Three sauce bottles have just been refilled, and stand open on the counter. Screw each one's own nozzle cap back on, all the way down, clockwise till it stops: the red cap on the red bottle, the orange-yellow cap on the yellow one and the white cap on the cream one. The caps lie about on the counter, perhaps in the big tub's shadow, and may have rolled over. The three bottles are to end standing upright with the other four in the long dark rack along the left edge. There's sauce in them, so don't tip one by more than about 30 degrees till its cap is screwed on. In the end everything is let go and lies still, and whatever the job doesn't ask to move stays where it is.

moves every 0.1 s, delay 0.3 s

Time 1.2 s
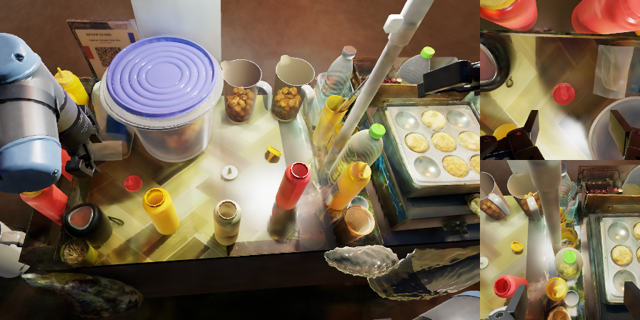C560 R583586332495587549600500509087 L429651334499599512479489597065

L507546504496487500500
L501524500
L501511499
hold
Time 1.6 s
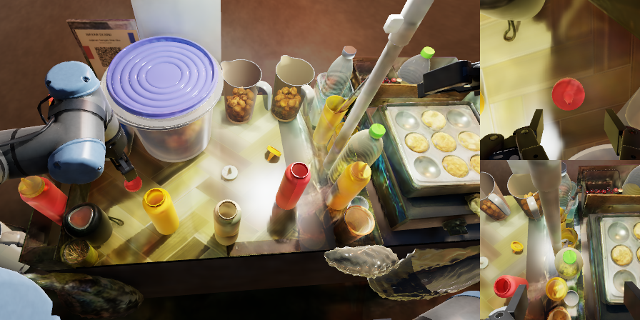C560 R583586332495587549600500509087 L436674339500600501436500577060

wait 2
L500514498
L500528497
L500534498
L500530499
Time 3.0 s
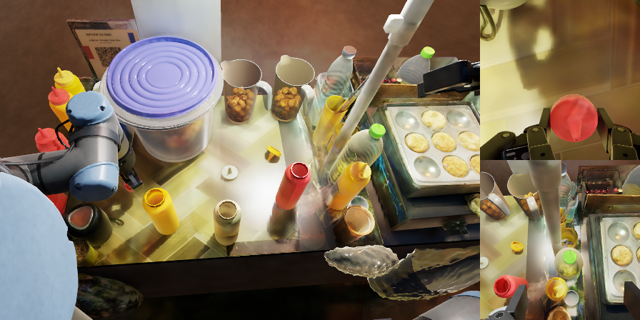C560 R583586332495587549600500509087 L436690338500600500435500576046

R492513495504502499500 L500485500
R483525491507504498500 L500469500
R471543484512507497500 L505449499502498499490
R465551482515509497500 L510442497504497499490
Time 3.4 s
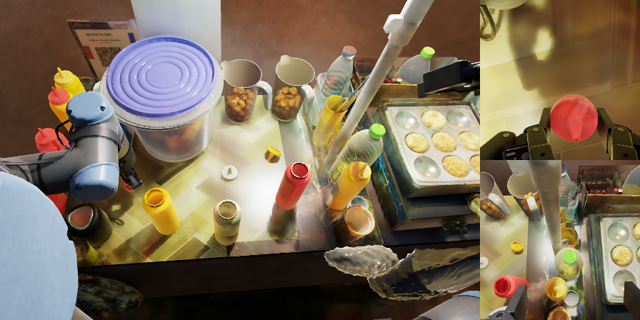C560 R583586332496587549600500509087 L436690338500600500435500576046

R461558481517509497500 L521437493506494498490
R464554483516509498500 L528435490508493498490
R475536489512506499500 L522457493506495498490
R477534490511505499500 L525458492506495498490
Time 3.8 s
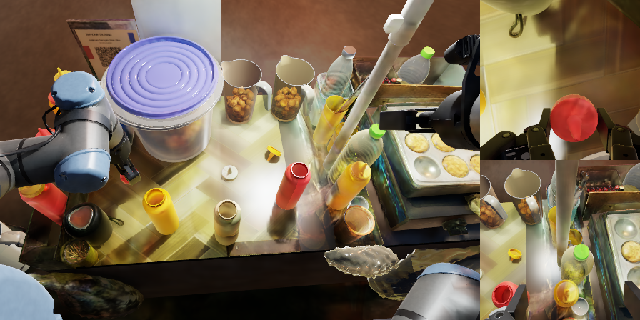C560 R573602326504579561600495500087 L438673337501600502433499574046

R483524494508503499500 L515477496503497499490
R474536491511505499500 L526459492506495498490
R483524494508504500500 L515477496504497499490
R472539490512505499500 L534465493505498499490
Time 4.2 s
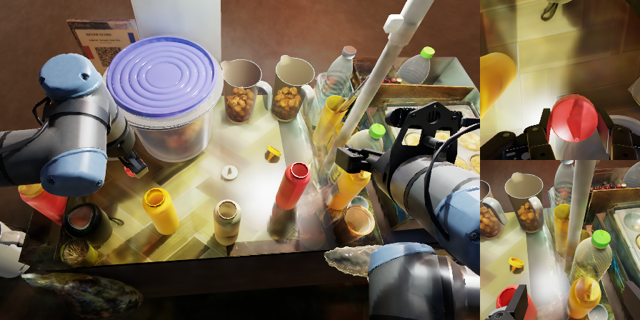C560 R563616322511568572599494491087 L447657333503600509428495569046

R470545489514505499500 L544468493504499500490
R459559486519507499500 L565465493504502501490
R460559487520507499500 L569475495502505503490
R461560491519506499500 L574488498500509504490
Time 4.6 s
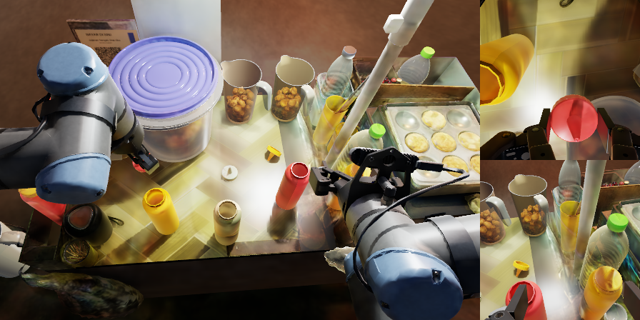C560 R555628319516559579599495484087 L456646331504599515426493566046

R464560495518505499500 L575495499498510504490
R479548505511503500500 L576499502497509503490
R492536513506502500500 L575498503496507503490
R502517512 L574497505496504502490
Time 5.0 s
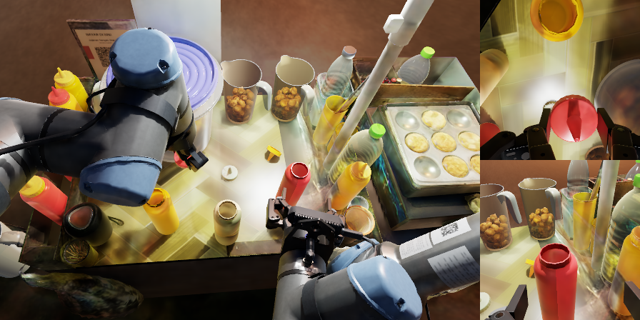C560 R541650315523538589597498476087 L481638329502599517431489571046

R501508505 L575496506495503502490
L575495508494500500490
L576494509493499500490
L574494509493498499490
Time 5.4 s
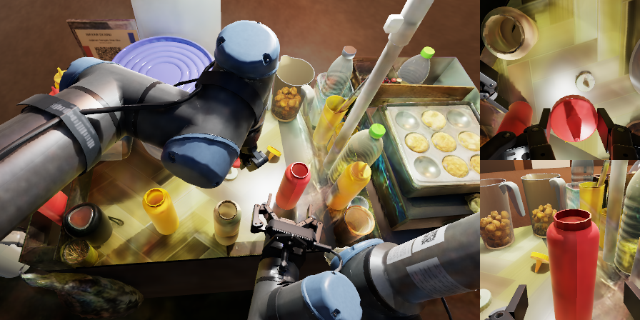C560 R537661318525531592596500473087 L508638330499599512437491577046

L574494509493498499490
L552506506495498499490
L532517504497499500490
L510517501
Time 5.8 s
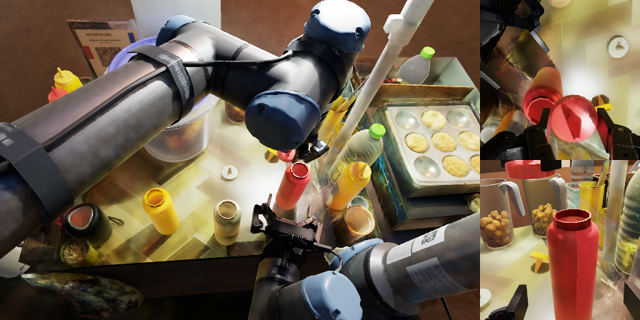C560 R537662318525531592596500473087 L535635333499600504436497577046

L505507501
hold
hold
hold
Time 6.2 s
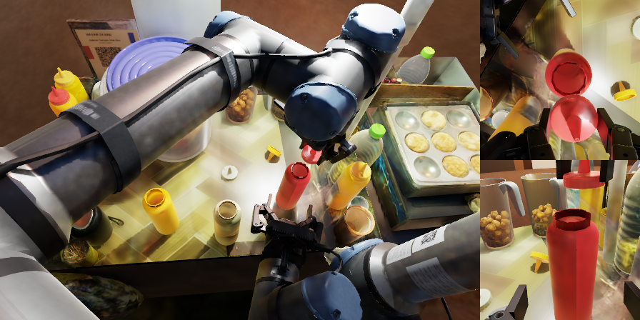C560 R537662318525531592596500473087 L546640334500600500435500576046

R505505516 L492505492
R509511532 L484510483
R513514542500500499493 L482516481
R512512539500500499493 L488517488
R508507523500500499493 L494517495
R504503510 L497514498
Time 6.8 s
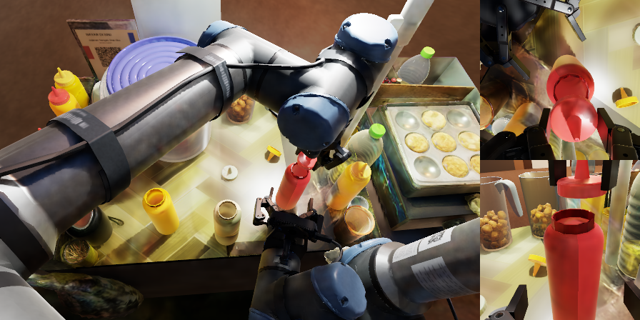C560 R540665326525531592596500473087 L542643330500600500435500576046

R499500500500500500460 L499507500
R500500500500500501460 L500503500
R500499500500500501460
R500499500500500500460
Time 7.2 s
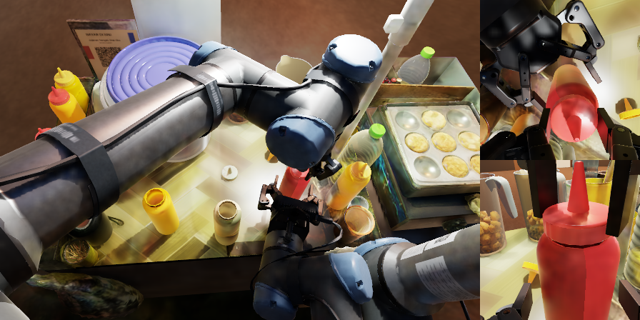C560 R542667332526531592596499473079 L541647329500600500435500576046

R499499500500500500460
R499500500500500500460
R499500500500500500460
hold
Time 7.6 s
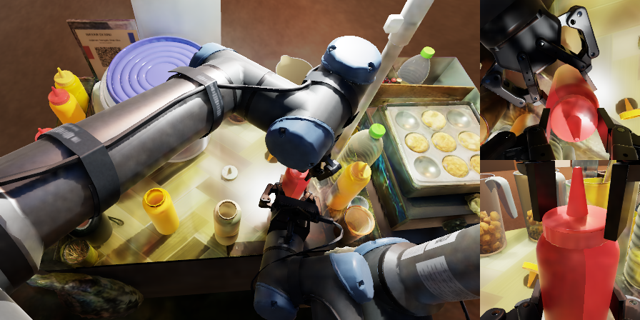C560 R542666332526531592596500473058 L541648329500600500435500576046

L500502500
L500503500
L500504500
L500503500
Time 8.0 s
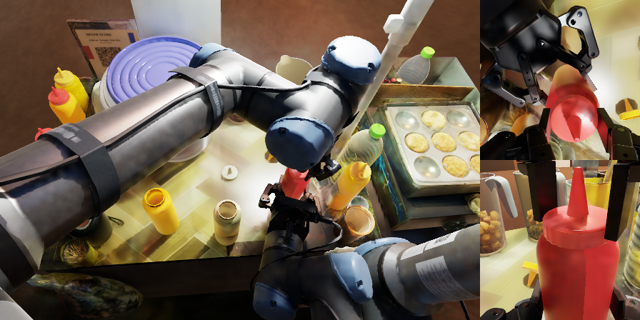C560 R542667332526531592596500473058 L541648329500600500435500576046

L500503500
L499502500500512500490
L499502500500524500490
L499502500500533500490
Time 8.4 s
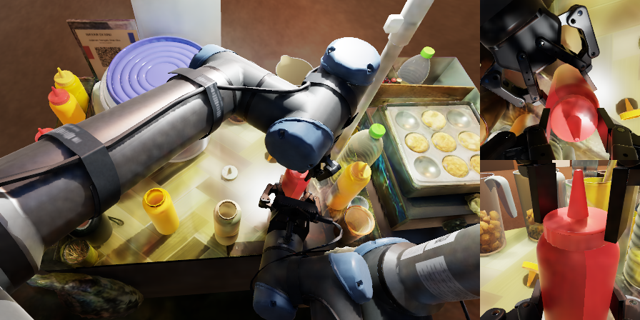C560 R542667332526531591596499473058 L541648329500600500435500576046

L499502500500532500490
L499502500500541500490
L499501499500531500490
L501503499500550500490
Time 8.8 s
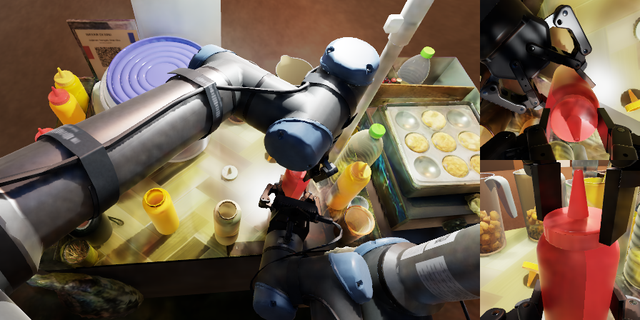C560 R542667332526531591596499473058 L541648329500600500455500589046

L499504500500553500490
L499503500500538501490
L500504500500555500490
L500503500500542500490
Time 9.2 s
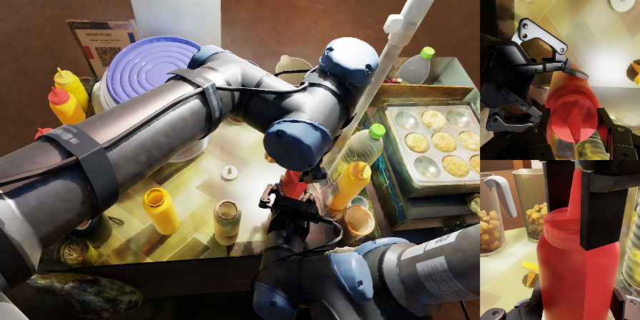C560 R541667332526531592596500473058 L541648329500600500482500598046

L500502500500532500490
L500503500500545500490
L500503500500534501490
L500500500500500500490
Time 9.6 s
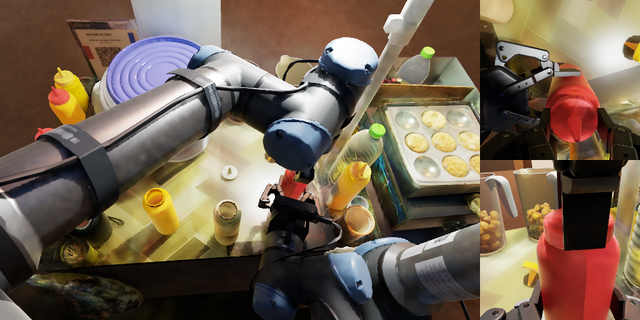C560 R542667332526531592596500473058 L541649329500600500531499595046

L500500500500500500490
L500499500500495500490
L500498500500509500490
L499497500
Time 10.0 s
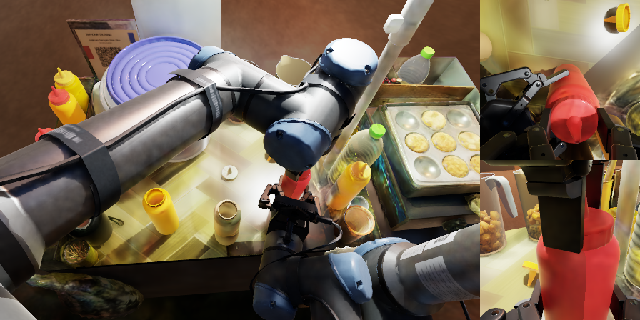C560 R542667332526531592596500473058 L541649329500600501552499585045

L500497500
L500497500500509500490
L500497500500517500490
L500498500500524500490
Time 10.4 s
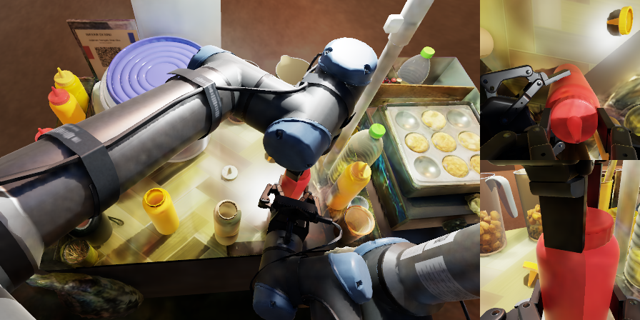C560 R541667332526531592596500473058 L541649329500600500559499581045

L501498500501524500490
R500500500 L500500500500500500490
L500500500500500500490
L500500499500497500490
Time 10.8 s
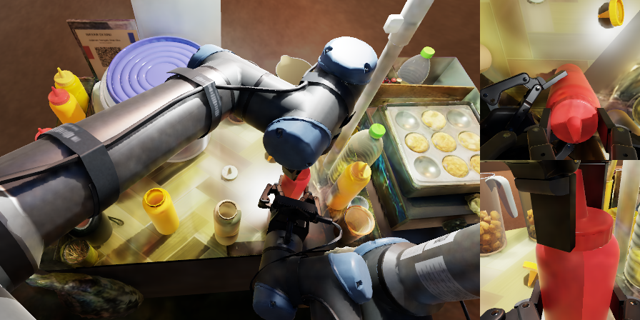C560 R541667332526531592596500473059 L540649329500600500574500568045

L500499500500507500490
L500498500
L500497500
L500498500
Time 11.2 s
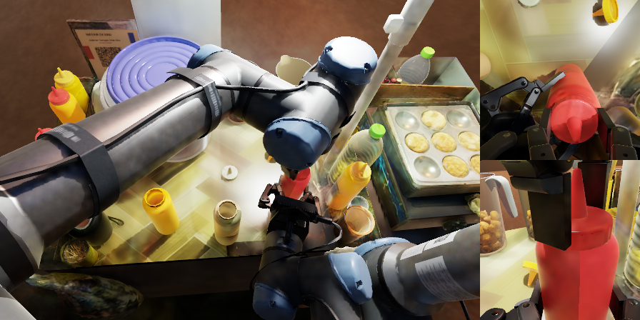C560 R541667332526531592596500473058 L540649329500600500576500565045

L500498500
L500498500
L500498500500505500490
L500498500500509500490
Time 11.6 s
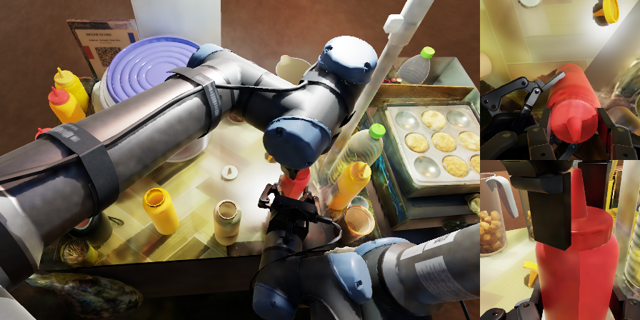C560 R541667332525531592596500473058 L540648329500600500576500565045

L500498500500508500490
L501498501500504500490
R501501500500500500529 L501498501
R501501499500500500529 L501497501
R498497488500500500529 L500482501
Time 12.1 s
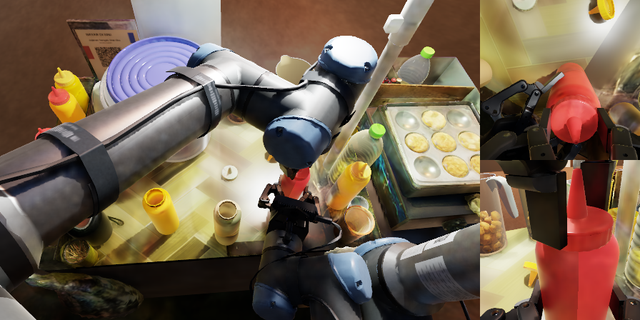C560 R541667332525531592596500473059 L540648329500600500581500559045

R495493477500500500521 L500467501
R489487466500500501508 L492450503501502499490
R489487462 L484445504502504498490
R489488465 L464448509503508497490
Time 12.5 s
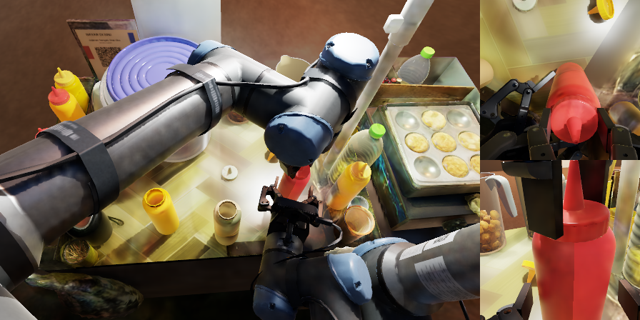C560 R541666330526531592596499473084 L540646329500600499581501558045

R492491471 L452455512504511497490
R495495485 L439463514504514497490
R498498494 L438466512504515497490
L434469507503514498490
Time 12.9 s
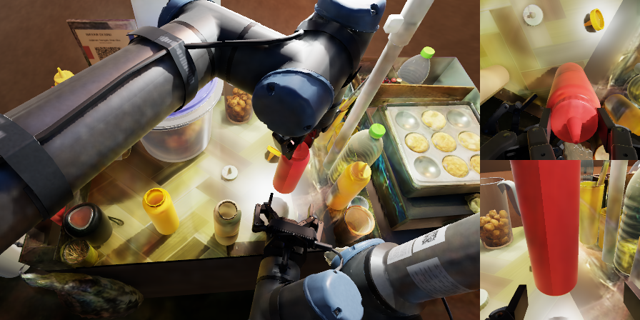C560 R538662318526531592596500473087 L533628331502600502585497553045

L434470503503512498490
L433473494501510499490
L433474490501509500490
L433476483499507501490
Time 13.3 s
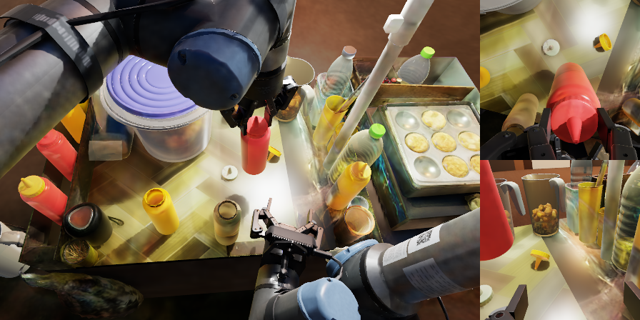C560 R537661315526531592596500473087 L510616335506600505593492537045

L433477481499506501490
L433478479498505501490
L433478480499506501490
L431480485499506502490
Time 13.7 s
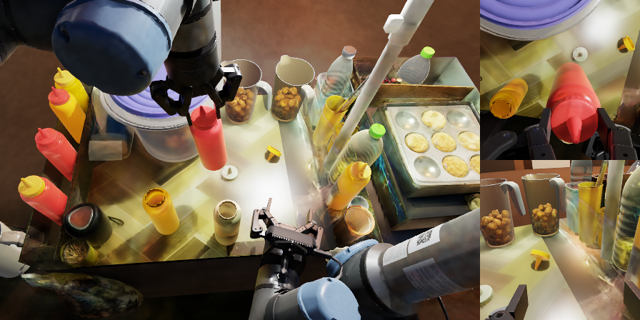C560 R537661315525531592596500473087 L486606331507600505596492527045

L430483489499506502490
L428486497499506502490
L428487501499506502490
L428490508499506502490
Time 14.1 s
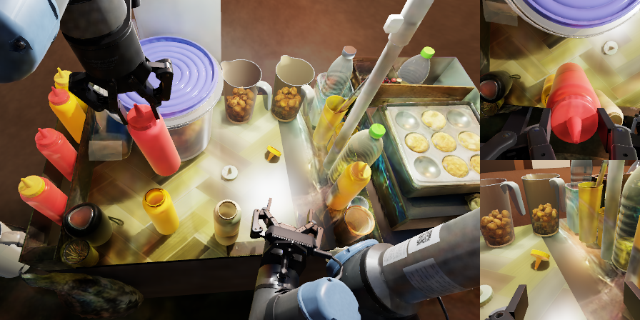C560 R537661315525531592596500473087 L461599325505600503598494520045

L428492511499505503490
L430497512499504502490
L433499510499504502490
L437503507500503501490
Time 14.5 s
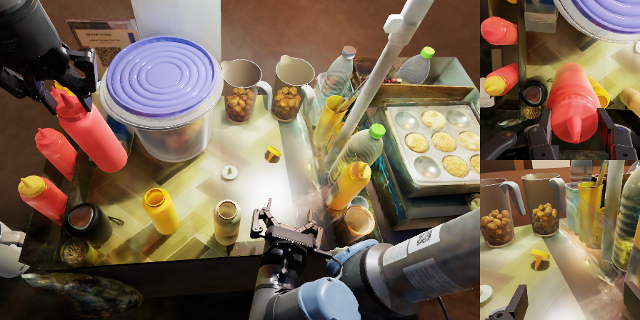C560 R537661315525531592596500473087 L432595326503600501599497512045

L440504505
L451505502
L461506501
L479503501
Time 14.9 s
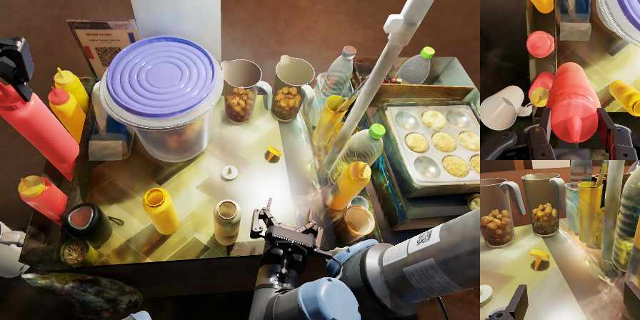C560 R537661315525531592596500473087 L412595329501600500600499508045

L490501501
hold
hold
hold
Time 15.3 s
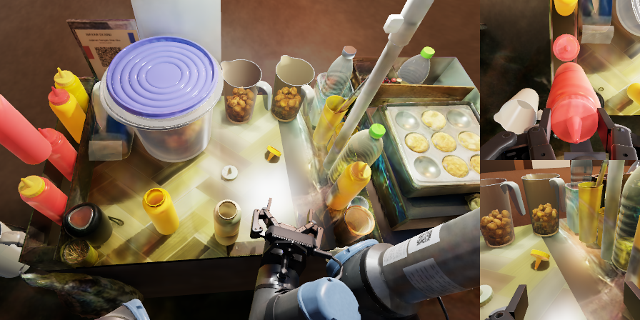C560 R537661315525531592596500473087 L400597329501600500600499508045

hold
L500507500498500502490
L500514499496501504490
L500522499496501503490
L500525499
L500533499
L500539499
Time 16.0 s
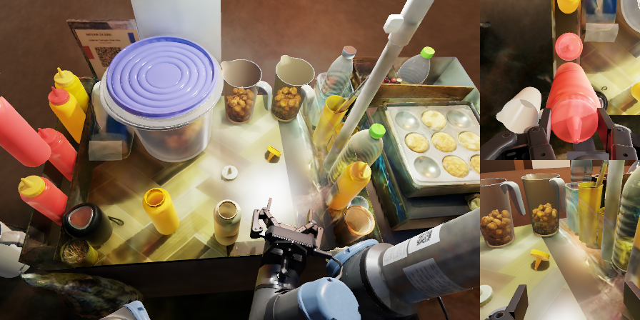C560 R537661315525531592596500473087 L399599329498600498600502507045

L500547499
L500551499
L500554499
L500554499
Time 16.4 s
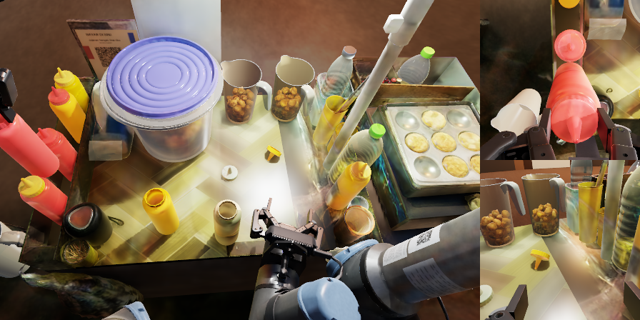C560 R537661315525531592596500473087 L399613329498600497600502507045

L500554499
L500553499
L500542499
L500531499
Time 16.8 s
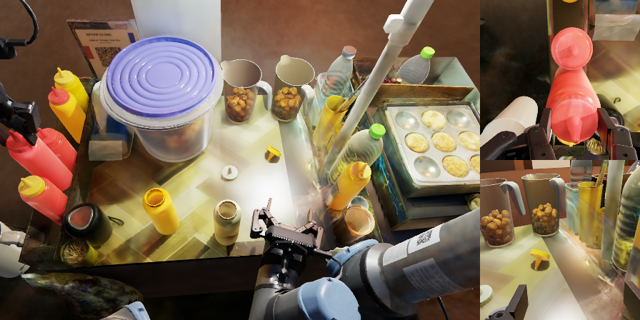C560 R537661315525531592596500473087 L399630329498600497600503507045

L500516499
L500508499
L500502500500499500515
L500501499500499500515
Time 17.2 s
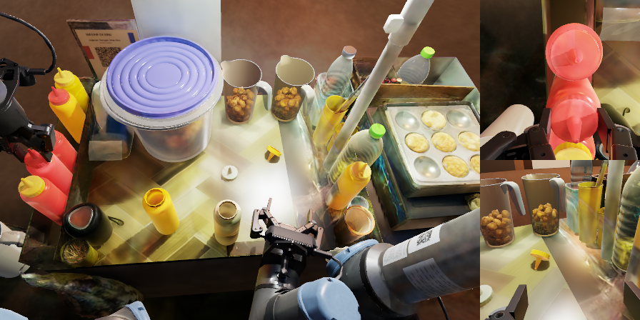C560 R537661315525531592596500473087 L399645329498600497600503507045

L500501499500500500515
L501501499500500500510
hold
hold
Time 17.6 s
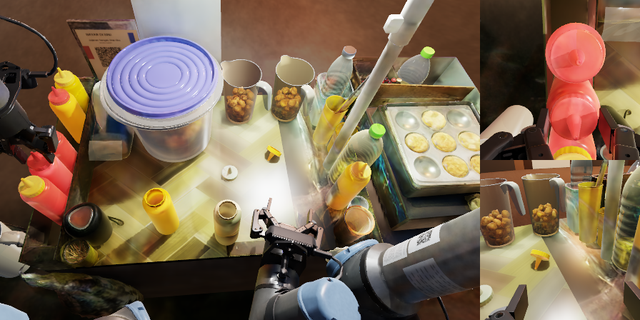C560 R537661315525531592596500473087 L399645329498600497600503508055

hold
hold
L500484500
L500469500
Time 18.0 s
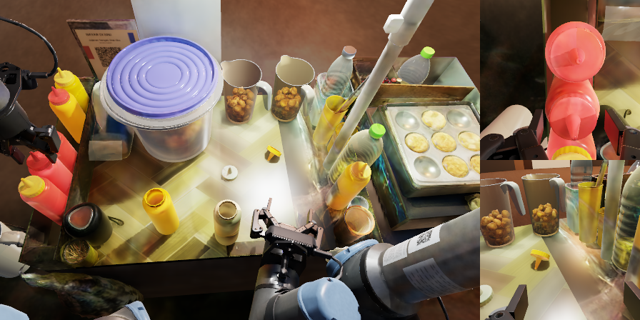C560 R537661315525531592596500473087 L399646329498600497600503508060

L516456500502488500500
L531458499504477500500
L555472498507459500500
L565486498509451499500
L575499496509444498500
